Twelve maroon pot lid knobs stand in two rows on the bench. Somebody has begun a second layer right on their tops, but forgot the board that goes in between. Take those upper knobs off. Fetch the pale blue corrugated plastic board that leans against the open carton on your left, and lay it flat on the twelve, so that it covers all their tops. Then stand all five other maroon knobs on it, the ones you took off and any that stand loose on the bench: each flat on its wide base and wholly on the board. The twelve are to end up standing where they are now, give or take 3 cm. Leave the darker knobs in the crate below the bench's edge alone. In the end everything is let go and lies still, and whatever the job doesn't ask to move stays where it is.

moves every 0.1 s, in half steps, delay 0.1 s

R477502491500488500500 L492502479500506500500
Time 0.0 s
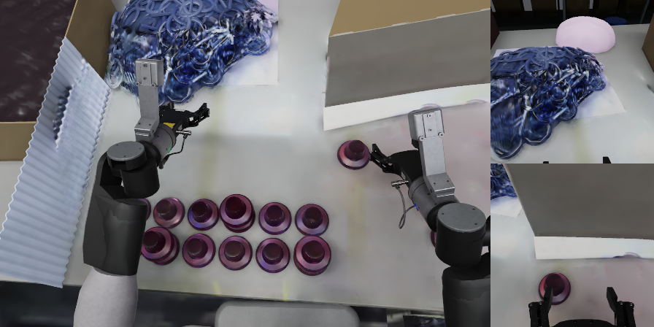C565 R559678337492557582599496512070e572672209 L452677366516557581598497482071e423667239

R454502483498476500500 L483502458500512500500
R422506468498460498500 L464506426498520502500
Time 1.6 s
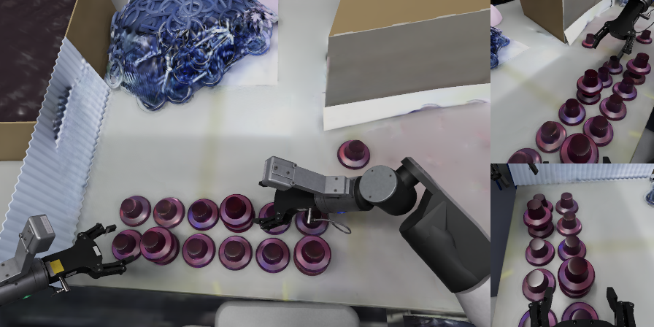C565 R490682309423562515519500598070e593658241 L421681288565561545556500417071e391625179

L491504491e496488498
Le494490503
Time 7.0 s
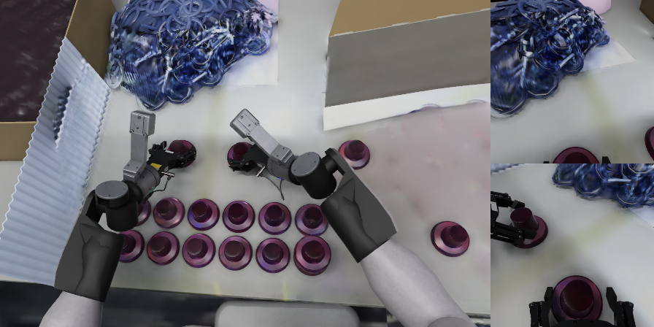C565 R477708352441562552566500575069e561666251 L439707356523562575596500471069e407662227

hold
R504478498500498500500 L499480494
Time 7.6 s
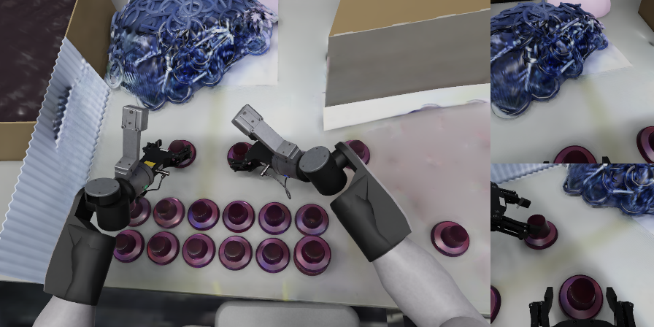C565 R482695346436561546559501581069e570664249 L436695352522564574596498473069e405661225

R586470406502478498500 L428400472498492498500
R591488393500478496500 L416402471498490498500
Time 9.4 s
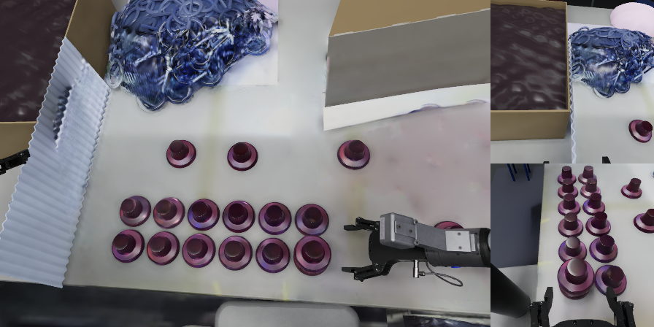C565 R530681285422561512516500599069e623625210 L371654329512570570599489494069e380628206

R486514502 L502512514
R472530505 L505528528
R453544507 L511548541
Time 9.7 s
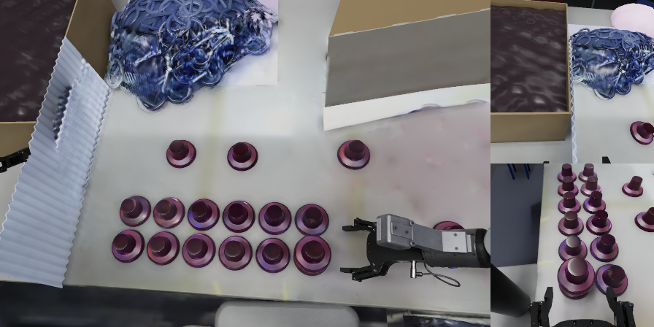C565 R528685285423562512515500599069e622629211 L371657331512570571599489494069e379627208

R441552513 L512558553e482468536
R445540510 L511550545e481464532
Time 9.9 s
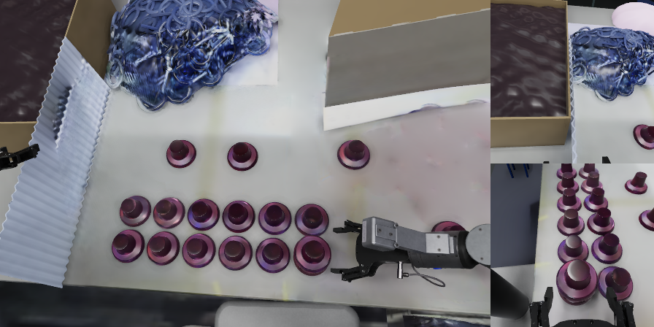C565 R523691286423562512516500599069e619635212 L373662337513569571599488494069e378625211

R457526509 L505540528
R467522508500500500486 L505528524498500500469
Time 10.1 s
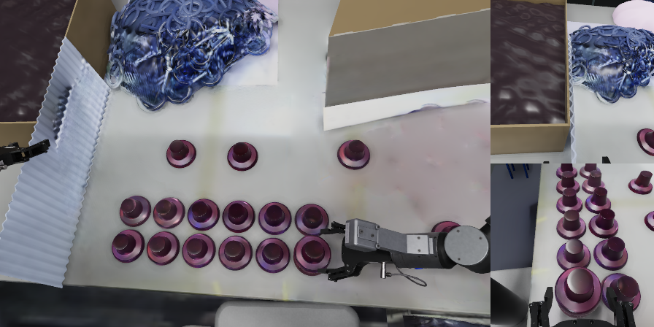C565 R519694287422562512516500599069e616640214 L373666340512570571599489494069e377622214

R470520505498500500486 L503524524498500500469
R482508504500500502460 L502514514498500500460
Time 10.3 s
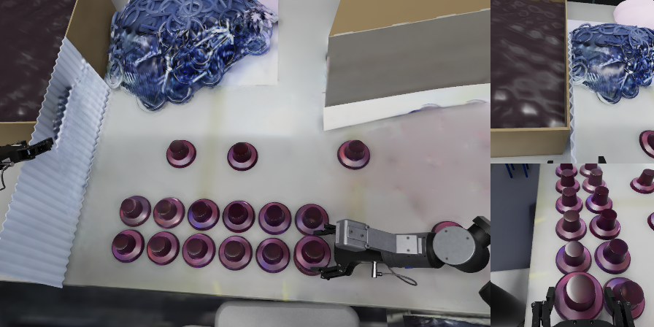C565 R516696287423562512516500599057e614643214 L374668343513570570599488494043e376620216

R492500503500500502460 L500504502500500500460
R498498502500500500460 L500500500500500500468
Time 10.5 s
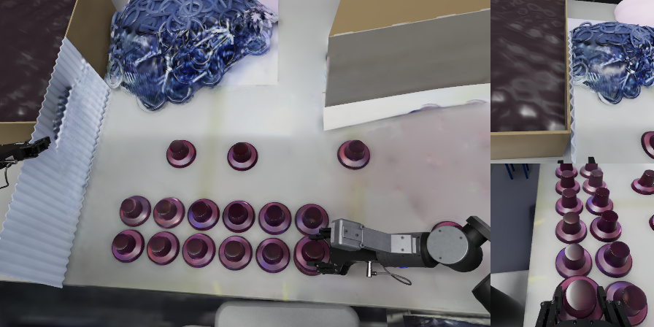C565 R515696288422562512516500599041e613644215 L374669343512570570599489494014e376620217

R498498502500500500460 L500500500500500500486
R498488500500500500460 L502498500500500500493
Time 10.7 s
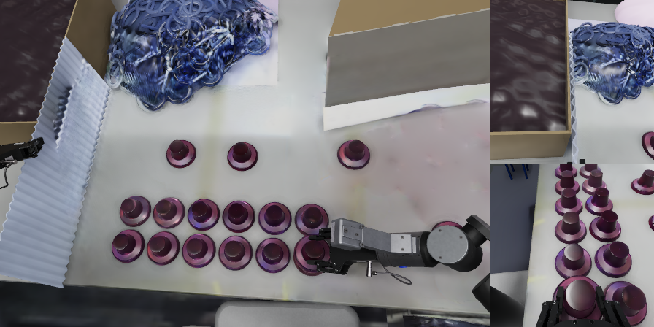C565 R515696288422562512516500599041e613644215 L373669343512570570599489494008e376620217

R498478500500500500460 L502498500500500500493
R498464502 L502484500500500500493
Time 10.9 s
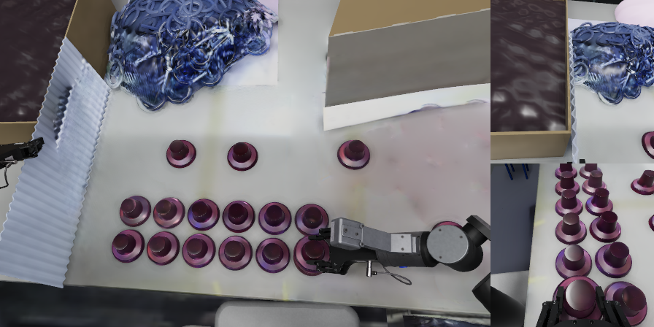C565 R515694288422562512516501599041e614644215 L374669343512570570599489494008e376620217

R500458502 L502470500
R500472502 L504440502
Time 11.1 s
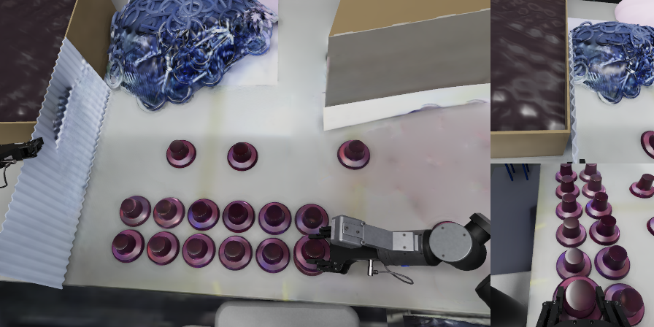C565 R515690288422562512516501599041e614643215 L374667343512571569599488494008e376620217

R500490502 L508416503
L517416506
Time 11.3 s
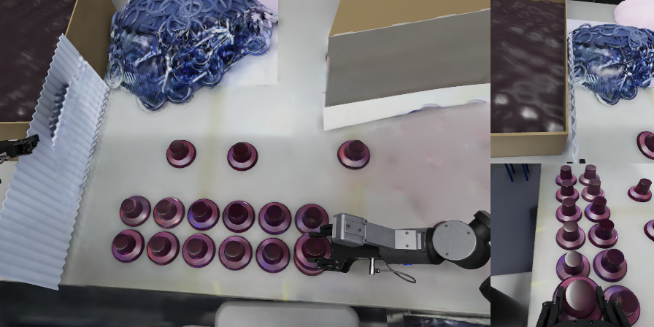C565 R515689288422562512516500599041e615642215 L375660342512571569599488495008e375619217

L523428506
L516458502
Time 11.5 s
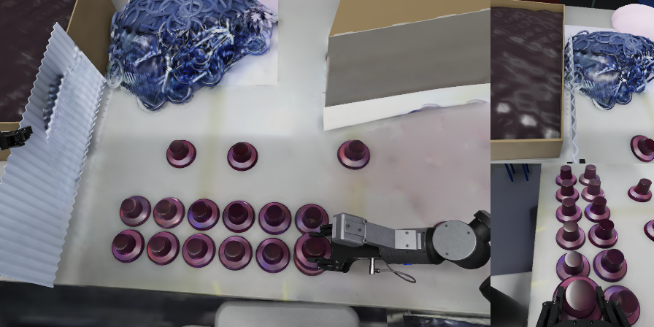C565 R515689288422562512516500599041e615642215 L377653342512571569599488495008e375619217

L504480504e498488500
L498494502e498490498
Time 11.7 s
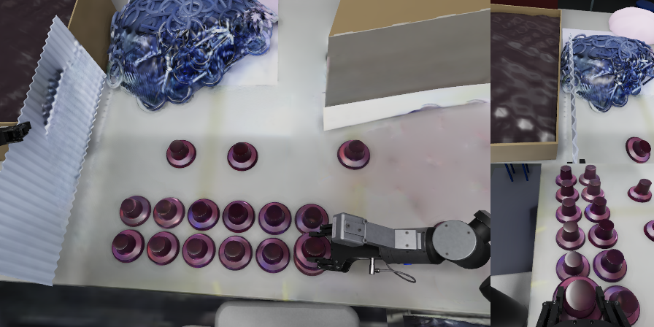C565 R515689288422562512516500599041e615642215 L378651343513570570599488494008e375618217

L498496502
L498496502
